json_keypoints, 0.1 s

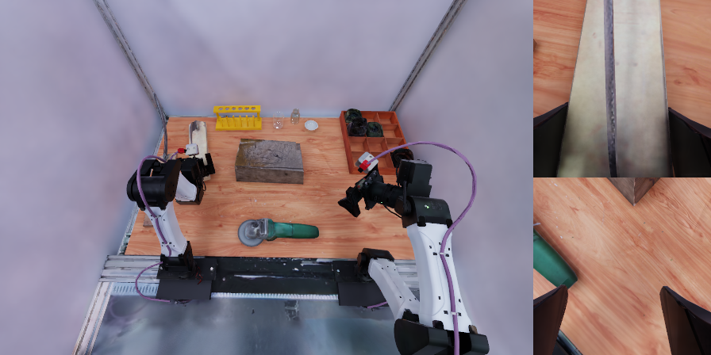R 205 -234 220, 57 59 -57, 72 -70 0, 87. L 441 340 26, 92 22 -31, 23 -97 -1, 84. Camera -116 13 857, 51 2 -86, 2 -100 -2
{"right": {"points": [136.5, -304.7, 289.2, 166.4, -196.6, 220.6, 243.4, -271.3, 220.3]}, "left": {"points": [330.2, 313.4, 63.3, 453.3, 289.3, 25.8, 429.2, 390.9, 26.8]}}

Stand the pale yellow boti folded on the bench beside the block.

{"right": {"points": [136.5, -304.6, 289.2, 166.4, -196.4, 220.6, 243.4, -271.2, 220.3]}, "left": {"points": [319.5, 313.4, 48.4, 438.3, 286.8, -1.1, 414.4, 391.4, 1.5]}}
